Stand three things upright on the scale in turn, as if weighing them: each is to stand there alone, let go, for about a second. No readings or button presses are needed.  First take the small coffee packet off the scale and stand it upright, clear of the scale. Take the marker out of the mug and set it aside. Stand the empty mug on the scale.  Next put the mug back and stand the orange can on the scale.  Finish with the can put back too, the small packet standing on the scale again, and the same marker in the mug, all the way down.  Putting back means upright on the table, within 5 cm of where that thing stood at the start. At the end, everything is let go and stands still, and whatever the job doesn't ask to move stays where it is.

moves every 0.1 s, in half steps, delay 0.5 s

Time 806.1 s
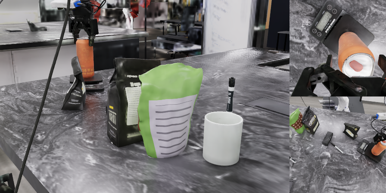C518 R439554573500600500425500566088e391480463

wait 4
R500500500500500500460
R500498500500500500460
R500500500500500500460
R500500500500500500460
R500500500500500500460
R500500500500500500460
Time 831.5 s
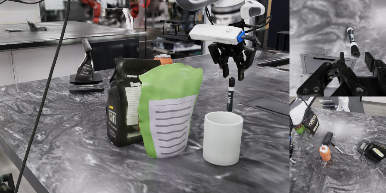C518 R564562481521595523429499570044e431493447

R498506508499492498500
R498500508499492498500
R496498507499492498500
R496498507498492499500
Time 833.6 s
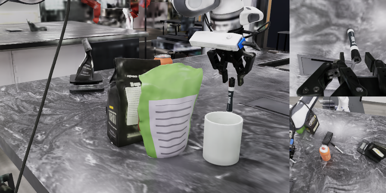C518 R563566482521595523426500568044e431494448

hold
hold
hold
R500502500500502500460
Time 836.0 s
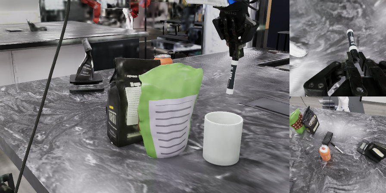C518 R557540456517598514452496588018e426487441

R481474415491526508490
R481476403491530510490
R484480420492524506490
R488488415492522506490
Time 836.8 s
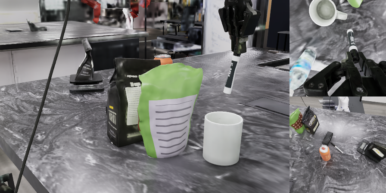C518 R552533434512599506476497597018e426486436

R493554448493508502490
R495570467494504500490
R494580479
R491586487
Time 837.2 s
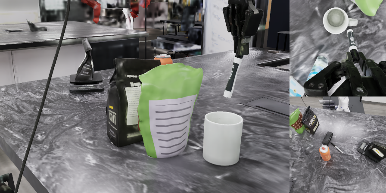C518 R550534424510599504484497599018e426486434

R488584492
R486560498
R484546499
R484536499497496495490
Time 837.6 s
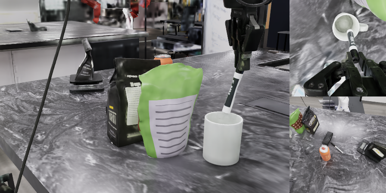C518 R550543418507600503488498599018e426486434

R484532497497496495490
R484524497497496497490
R486522498497496497490
R487518500497494497490
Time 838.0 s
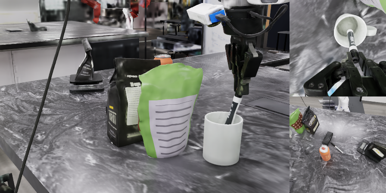C518 R549555417507600502489498599018e426486434

R489518501497494495490
R489518501497494495490
R490518499497494495490
R490514499497494495490
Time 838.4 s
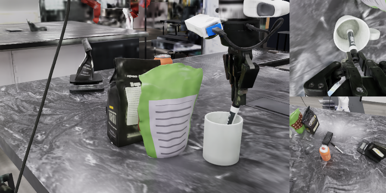C518 R548559417507600503490498599018e425486435

R491508502497494495490
R491502502497494495490
R493498502497494495490
R493498502497494495490
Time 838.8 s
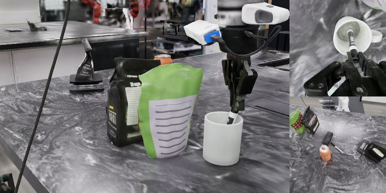C518 R548562417507600503490498599018e425485435

R493498502497494497490
R491498502497494497490
R494498500
R497498497
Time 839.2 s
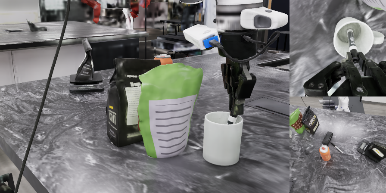C518 R548563417507600502490498599018e424485435

hold
R501502496
R503502497
R503502497
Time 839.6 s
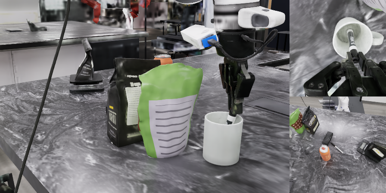C518 R547563417509600501487500599018e423484434

R505502497
R505502497
R504502499
R504502499
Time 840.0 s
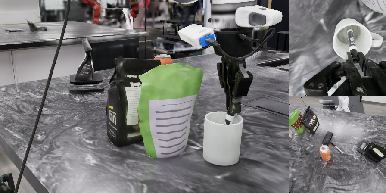C518 R546563417509600501487500599018e422483434

R504500499
R504500499
R504500499
R504500499
R504500499
R504500499
R504500499
R504500499
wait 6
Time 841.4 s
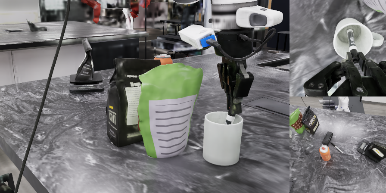C518 R547563417509600501487500599018e422484434

R498500501502500501518
R498500501502500501518
R498500501502500501518
R498500501502500501512
R497476503
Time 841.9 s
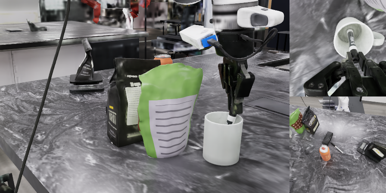C518 R547563417509600501487500599018e423484434

R497454503
R493432504501500502507
R487418502501500502506
R479418502499500502520
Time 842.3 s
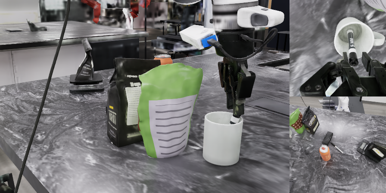C518 R547563416509600501487500599036e423484434

R475422501499502502515
R469430499499502502529
R467434499499504502520
R466438496499504502528
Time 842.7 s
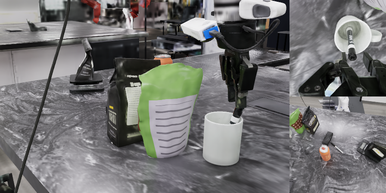C518 R548556417509600501487500599043e422483434

R466438496499504504519
R472456496497504503515
R478472496497506503510
R483488495497506503500
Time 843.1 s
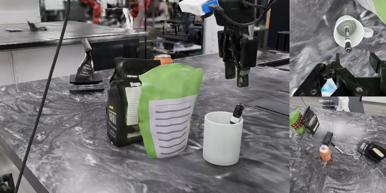C518 R546546418510599502485499599069e420482433

R484496497497506503500
R486498498
R486498498
R487498500
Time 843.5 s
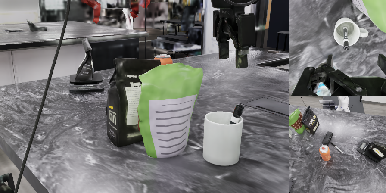C518 R544539417510599502485499599088e419481432

R489496501
R491496502
R493498502
R496502501
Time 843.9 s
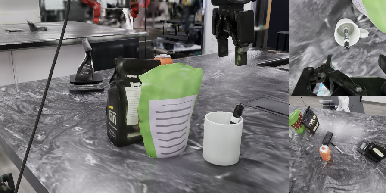C518 R543539417509600501487500599088e418481432

R498504501
R498504499
hold
hold
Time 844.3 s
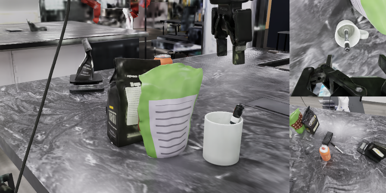C518 R542538417509600501488500599088e418481432

hold
hold
hold
hold
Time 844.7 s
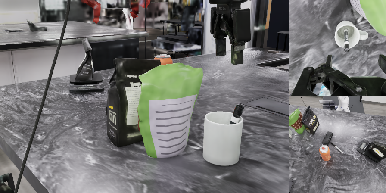C518 R542538417508600501488500599088e417480432

hold
hold
hold
hold
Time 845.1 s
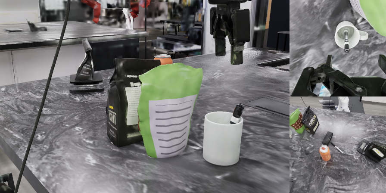C518 R542538417508600501488500599088e417480432

hold
hold
hold
hold
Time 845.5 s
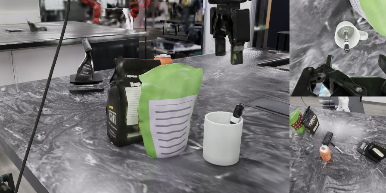C518 R542538417508600501488500599088e417480432

hold
hold
hold
hold
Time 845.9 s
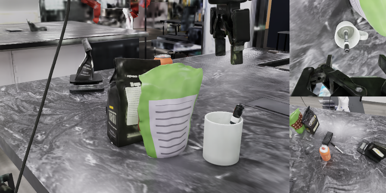C518 R542538417508600501488500599088e417480432

done
